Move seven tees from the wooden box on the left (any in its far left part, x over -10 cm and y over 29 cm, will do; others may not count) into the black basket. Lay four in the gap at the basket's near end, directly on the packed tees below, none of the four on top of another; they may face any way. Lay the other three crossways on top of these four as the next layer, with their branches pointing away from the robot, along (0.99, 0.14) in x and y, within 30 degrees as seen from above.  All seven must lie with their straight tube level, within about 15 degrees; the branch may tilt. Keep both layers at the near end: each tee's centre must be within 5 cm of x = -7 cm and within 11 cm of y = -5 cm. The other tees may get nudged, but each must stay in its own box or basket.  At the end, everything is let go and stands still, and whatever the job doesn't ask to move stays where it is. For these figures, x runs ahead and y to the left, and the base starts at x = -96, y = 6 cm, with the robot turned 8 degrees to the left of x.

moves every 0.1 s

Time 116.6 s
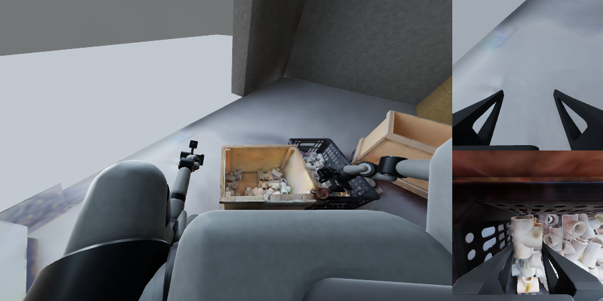C546 R613645324466594496500504600047e615534268 L445656386489565575598520497089e454604268

R498513499
R499511500
R500511500
R499511499
R499510499
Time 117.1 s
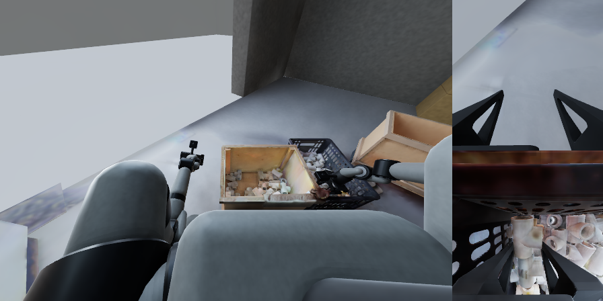C546 R613650324465594496500504600047e615537269 L445656386489565575598520497089e454604268

R500507499
R500505499
R500503500500500500514
R500503500501500500514
R500503500500500500511
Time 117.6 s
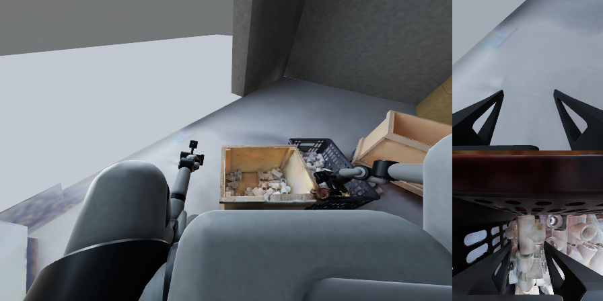C546 R613650324465594497499503600059e615538269 L445656386489565575598520497089e454604268

R500503499
R500502498
R500502499
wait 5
R503494500
R506486500
R509474501501501499500
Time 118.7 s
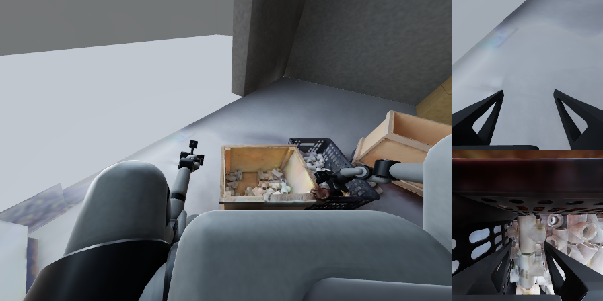C546 R614648324465594496499504600060e615536268 L445656386489565575598520497089e454604268

R512465502
R511454501501501492500
R507447499500502487500
R492442504502501486500
R485444507503502485500
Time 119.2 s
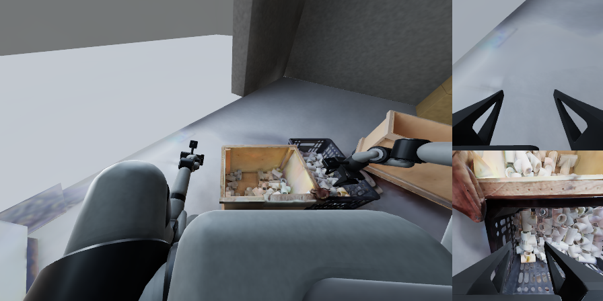C546 R614624325481598498503502600060e615519259 L445656386489565575598520497089e454604268

R465460505502501487500
R452473506501501489500
R443486505500500492500
R440492507501499494500
R440497507501499495500
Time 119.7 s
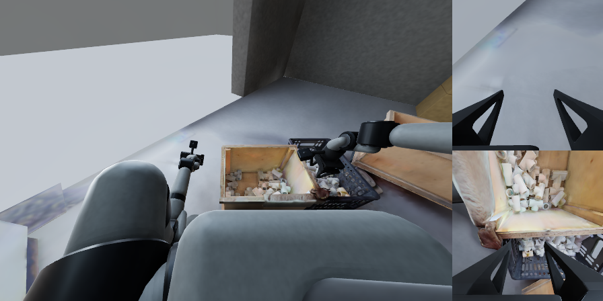C546 R589613328499600499506501600060e612513259 L445656386489565575598520497089e454604268

R439500508501499495500
R438507508501499496500
R437512507501499496500
R440521506501499496500
R440527506500498498500
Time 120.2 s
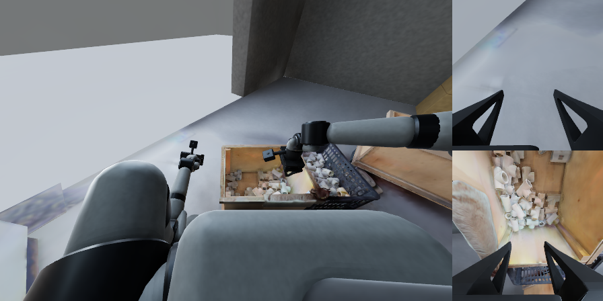C546 R561618332508600500507499600060e605523279 L445656386489565575598520497089e454604268

R449538505500498499500
R457545506501499498500e475552536
R467553503e476555526
R470556502
R477558502
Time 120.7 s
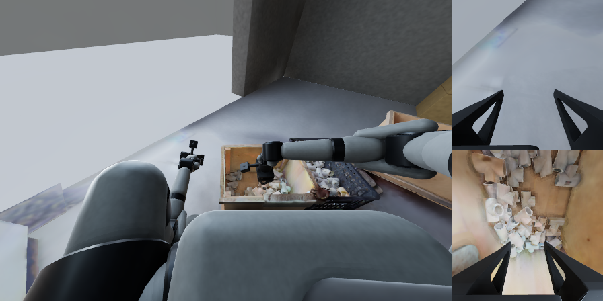C546 R543642335510600500506500600060e593547295 L445656386489565575598520497089e454604268

R479558503
R478554502
R478551501
R483539502
R487529501
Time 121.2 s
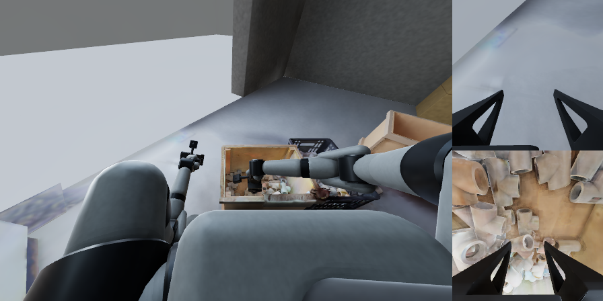C546 R536667335510599499506501600060e582565297 L445656386489565575598520497089e454604268

R492514501
R497504503
R499500504
R500499504
R499499504
R500500504
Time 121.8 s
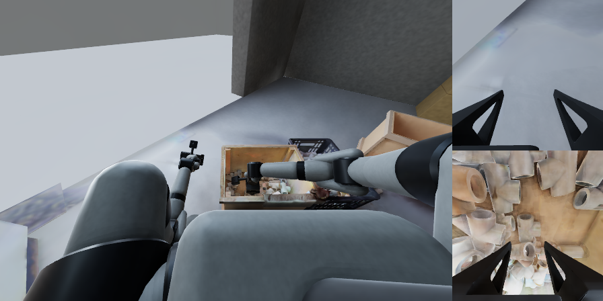C546 R534669335510600499506500600060e581567297 L445656386489565575598520497089e454604268

R500500503
hold
hold
hold
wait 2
R499504504
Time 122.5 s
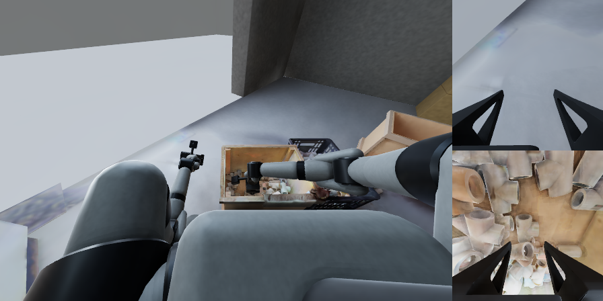C546 R534669336510600500505499600060e580567297 L445656386489565575598520497089e454604268

R498508507
R499509504
R499508498
R500513495
R502516496
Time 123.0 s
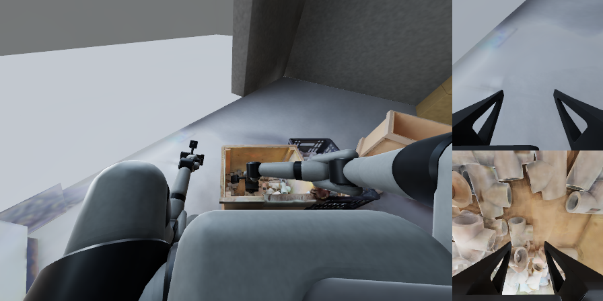C546 R534672339510600502505498600060e578569297 L445656386489565575598520497089e454604268

R502516496
R500513496
R499511498
R500511498
R501512498
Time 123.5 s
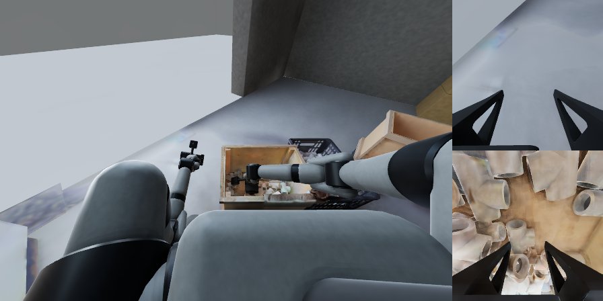C546 R534676338510600501506499600062e577571296 L445656386489565575598520497089e454604268

R501514497
R501514497
R502514497
R502514496
R502513496
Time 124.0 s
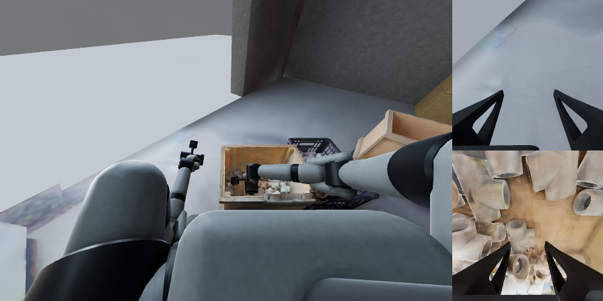C546 R534676338509600500506499600062e577571297 L445656386489565575598520497089e454604268

R503513496499499500473
R503513497499499500473
R503512501502499499484
R500500500500500500493 B500500500
R500500500500500500493
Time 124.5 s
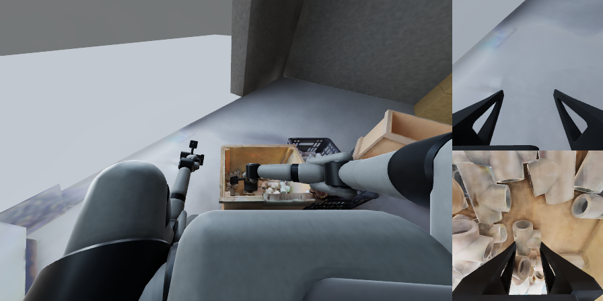C546 R532675339508600501505499600042e577571297 L445656386489565575598520497089e454604268

R500504499500500500493
R501505497
R501504497
R502504497
R501504497
R501504497
R501503498
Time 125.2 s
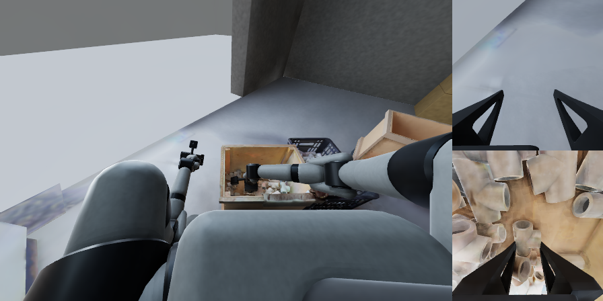C546 R533676339508600501505499600042e577571297 L445656386489565575598520497089e454604268

R500502498
hold
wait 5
R500501500500500500518
R500501500500500500518
R500501500500500500512
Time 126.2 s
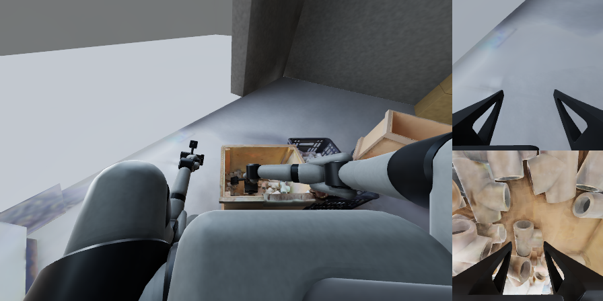C546 R533676339508600501505499600058e577571297 L445656386489565575598520497089e454604268

hold
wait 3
R502493500
R503486499
R505478500499500499500
R510476501
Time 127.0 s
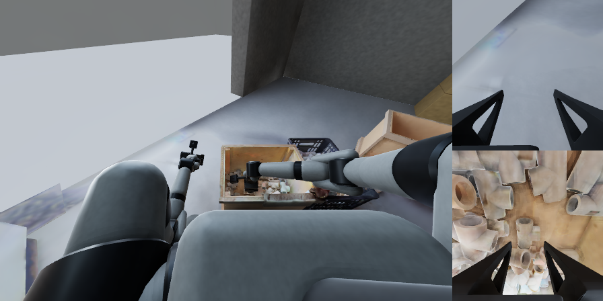C546 R533670339508600501504498600058e579568297 L445656386489565575598520497089e454604268

R509478499
R507481497
R505494496
R502504498
R500509497
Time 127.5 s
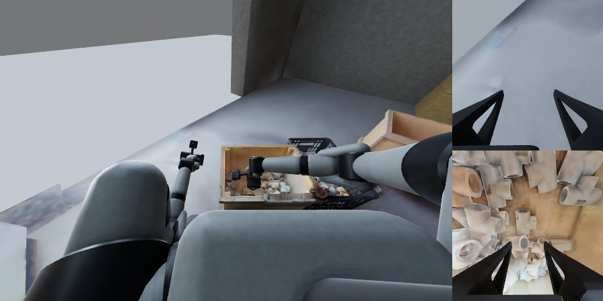C546 R535665339509600501505498600058e582564298 L445656386489565575598520497089e454604268

R497510496
R494508498
R496508499
R497506499
R498503499
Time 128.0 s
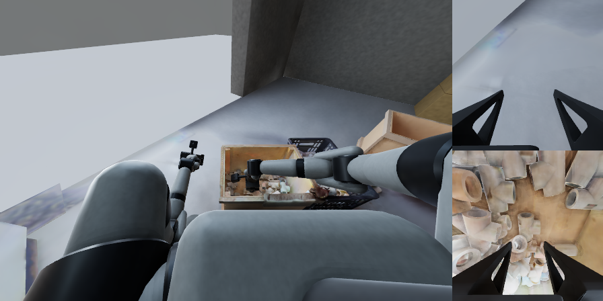C546 R534668338509600500505500600058e580566297 L445656386489565575598520497089e454604268

hold
hold
hold
hold
R498503502500499502500
R496505502500500504500
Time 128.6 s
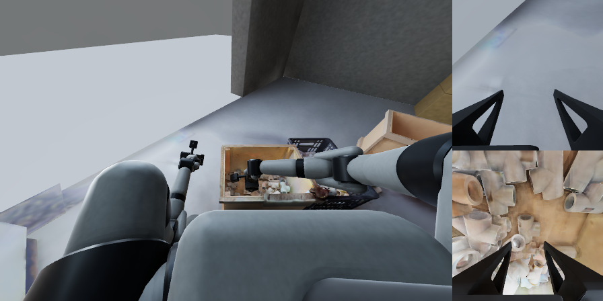C546 R532668338507600500504499600058e580566297 L445656386489565575598520497089e454604268

R497506502500501505500
R497507502500500505500
R502507501
R504507501
R503512501
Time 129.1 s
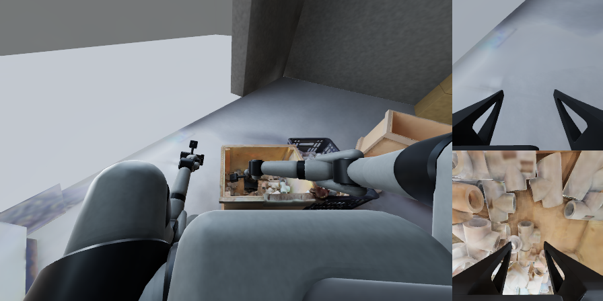C546 R531671339501600500504500600058e580568296 L445656386489565575598520497089e454604268

R502516502
R501518500
R499517499
R500514500
R501512500
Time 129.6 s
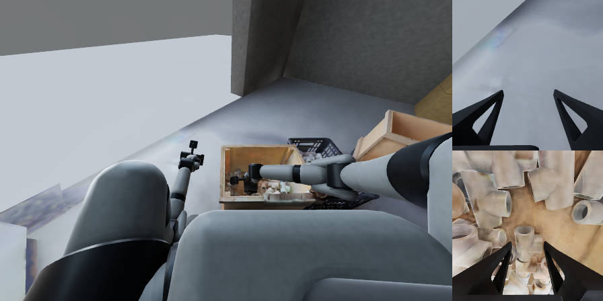C546 R531677339501600500504500600058e578572296 L445656386489565575598520497089e454604268

R502512500
R502512499
R502508499
R502504500
R502502501
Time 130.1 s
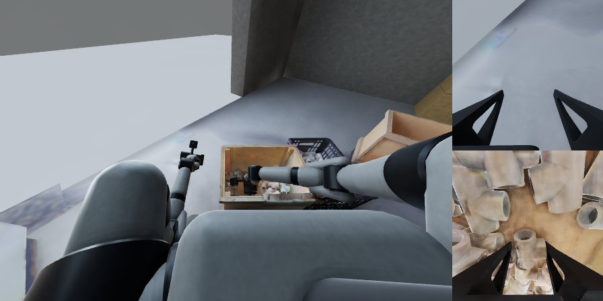C546 R531681339501600500504500600058e576574295 L445656386489565575598520497089e454604268

R502502500
R502502500500501500476
R502502500500501500476
R501502500500500500487
R500501500500500500489
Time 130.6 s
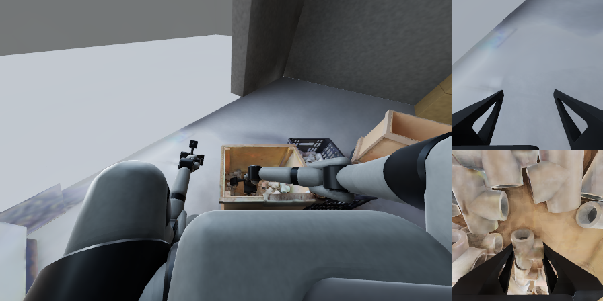C546 R531681339501600500504500600046e577574295 L445656386489565575598520497089e454604268

R501501500500500500489
R500502499500500500489
R501498498
R503495497
R503486499
R503479499
R502473501
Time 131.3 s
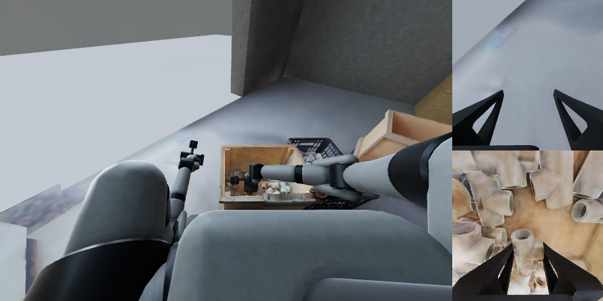C546 R531675338500600501504499600046e580571295 L445656386489565575598520497089e454604268

R502470502
R502482500
R502494499
R503501496
R502501495
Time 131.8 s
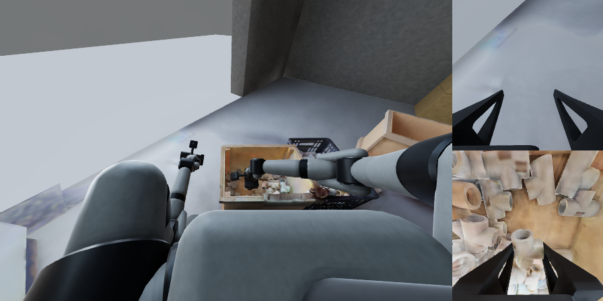C546 R531668340501600502504498600046e582567296 L445656386489565575598520497089e454604268

R502501496
R500500498
hold
hold
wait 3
R503493499
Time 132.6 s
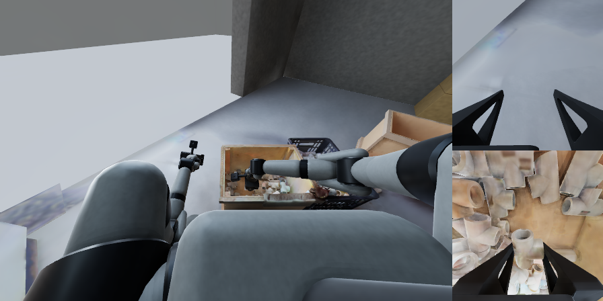C546 R532668338501600500504500600046e583566296 L445656386489565575598520497089e454604268

R506484499
R512470501
R517460502
R522453501
R526450501
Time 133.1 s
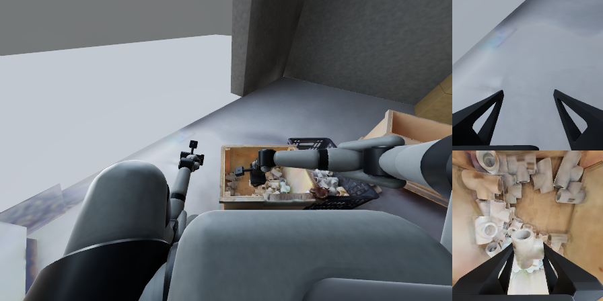C546 R537650336500600500504500600046e592553294 L445656386489565575598520497089e454604268

R530451500
R533452500
R536455499
R538456499500500499490
R543460498
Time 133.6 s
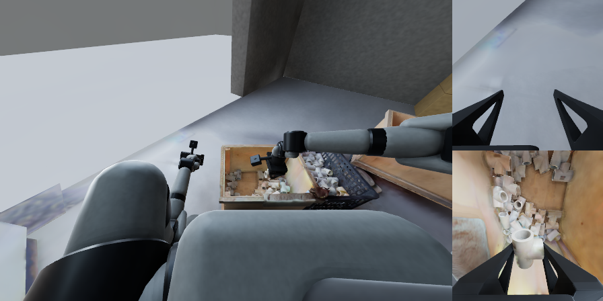C546 R553627334501600499504501600046e604532284 L445656386489565575598520497089e454604268

R546464498
R551471496
R553476496500501499490
R556483496499500499490
R558488497
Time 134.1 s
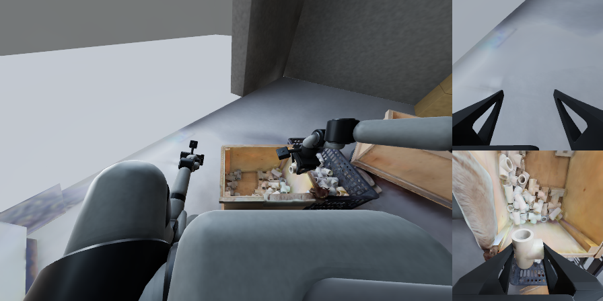C546 R577614331500600497503503600046e611517266 L445656386489565575598520497089e454604268

R562495495
R561499494499501499490
R560502494
R559504495499500499490
R559506496499500499490
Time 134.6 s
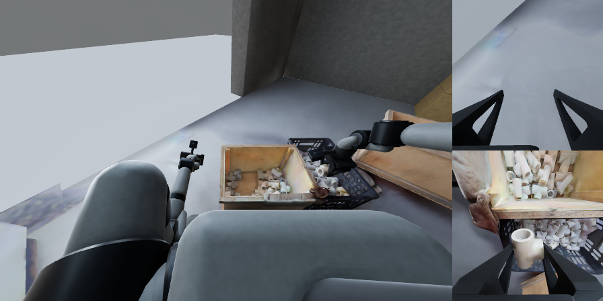C546 R607614327501600495503505600046e613513256 L445656386489565575598520497089e454604268

R558508496498500499490
R556514494497500499490
R554518495
R547529496496499499490
R541537498496499499490
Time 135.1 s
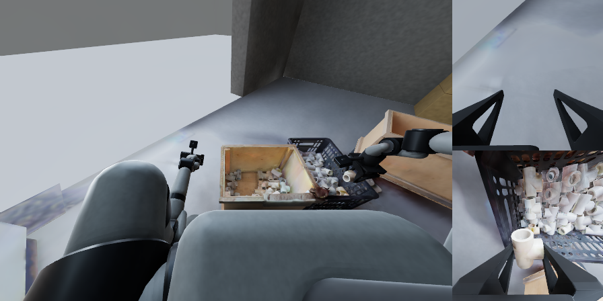C546 R635622324503599489505511599046e615519259 L445656386489565575598520497089e454604268

R526544501496498500490
R520545501497498500490
R509537503
R501529504
R498516505
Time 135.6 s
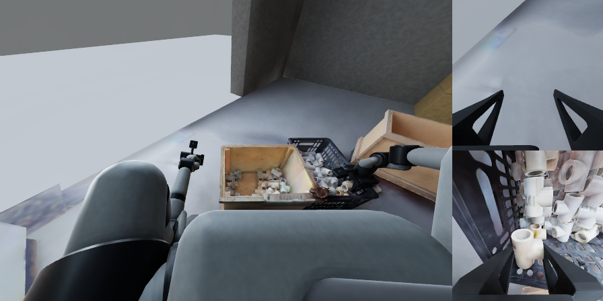C546 R642640322503598483504517598046e615531268 L445656386489565575598520497089e454604268

R499505506
R500500506
R501499506
R501499506
R501499506
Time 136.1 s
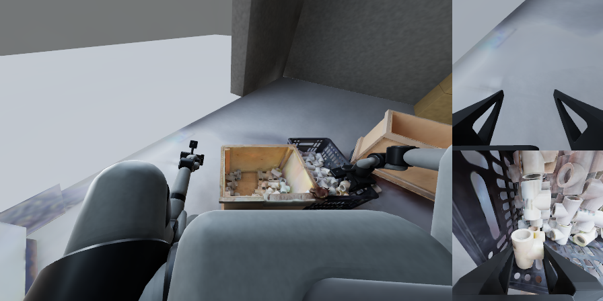C546 R642641323502599484503516599046e615532269 L445656386489565575598520497089e454604268

R501500504
R501500503
hold
hold
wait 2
R501504500
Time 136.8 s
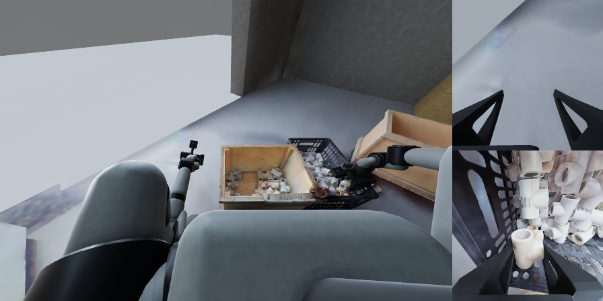C546 R642640324503599485503515599046e615532269 L445656386489565575598520497089e454604268

R502508499
R501514498
R497520497
R496520498
R497517499
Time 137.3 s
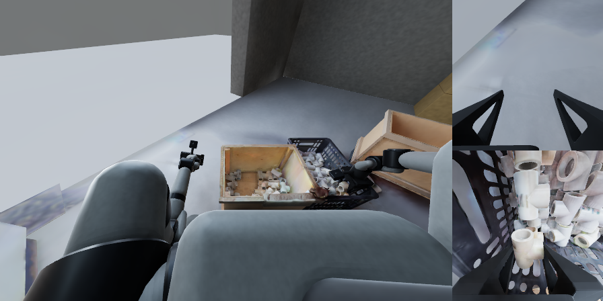C546 R644646324503599485503514599046e614536271 L445656386489565575598520497089e454604268

R498514499
R497513498
R497513498
R498512499
R498508499
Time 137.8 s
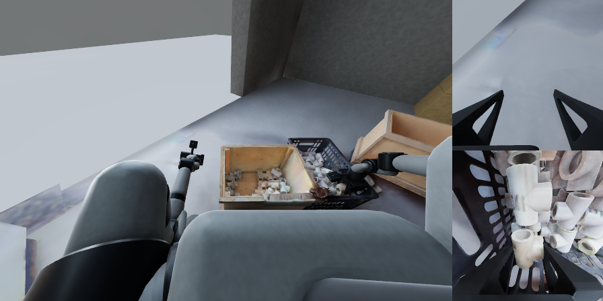C546 R644650324503599486503514599046e614539273 L445656386489565575598520497089e454604268

R498505498
R498503499499499501514
R498503499499499501514
R498503498499500500511
R498504497
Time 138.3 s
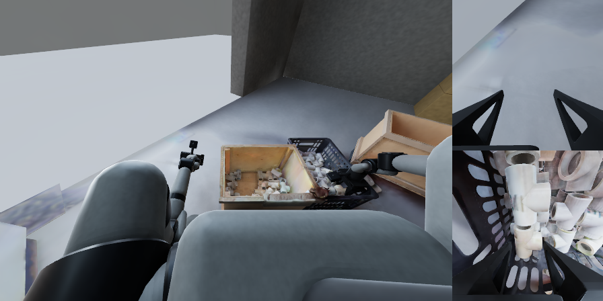C546 R643650325503599486502514599058e613540273 L445656386489565575598520497089e454604268

R499503497
R499503497
R499503498
R499502499
R499502499
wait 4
R500493501
R501485501
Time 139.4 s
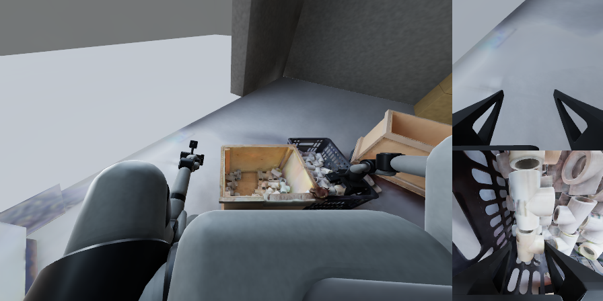C546 R642650324502599484501516599059e614539272 L445656386489565575598520497089e454604268

R502471505
R507460507
R503451506503501501500
R498448503504501503500
R490453501507501508500
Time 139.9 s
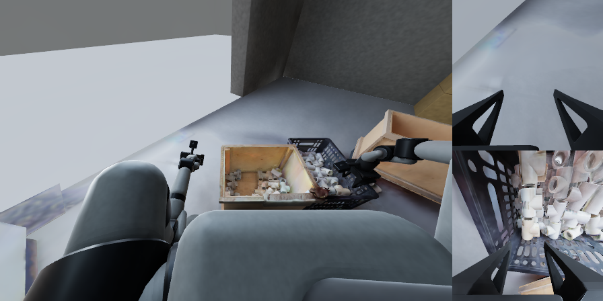C546 R639630326498599487501513599059e615526266 L445656386489565575598520497089e454604268

R481459501510501513500
R479471501511502514500
R483479501510502512500
R492489502506501506500
R499496502503500502500
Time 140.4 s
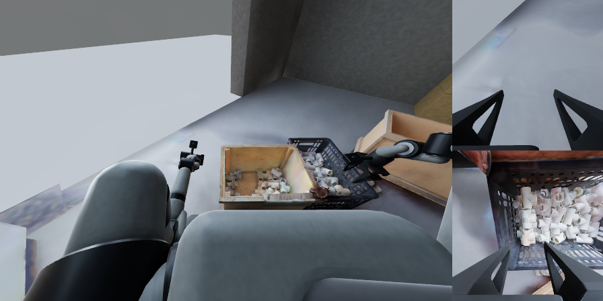C546 R631619325480598499502502600059e616519258 L445656386489565575598520497089e454604268

R501498503
R501498504
R501498504
R501498504
R501499503
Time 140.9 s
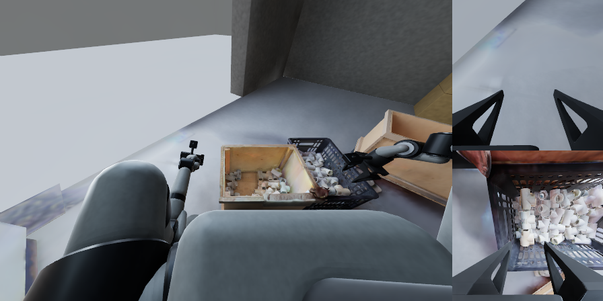C546 R631619326479598500501501600059e616519258 L445656386489565575598520497089e454604268

hold
hold
hold
hold
hold
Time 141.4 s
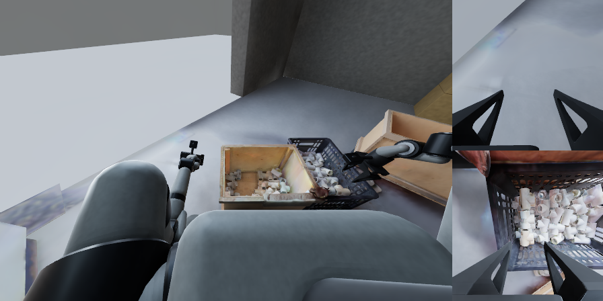C546 R631619326479598500501500600059e616519258 L445656386489565575598520497089e454604268

hold
hold
hold
hold
hold
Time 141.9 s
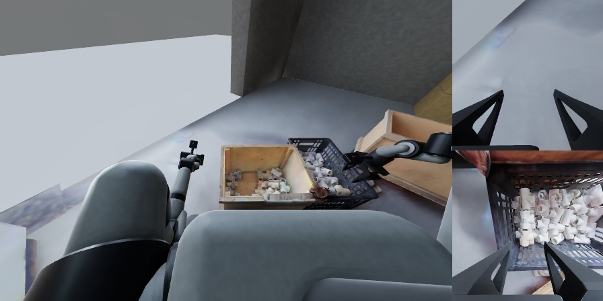C546 R631619326479598500501500600059e616519258 L445656386489565575598520497089e454604268

hold
hold
hold
hold
hold
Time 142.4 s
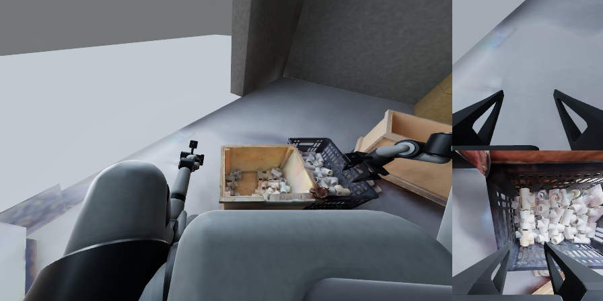C546 R631619326479598500501500600059e616519258 L445656386489565575598520497089e454604268

done
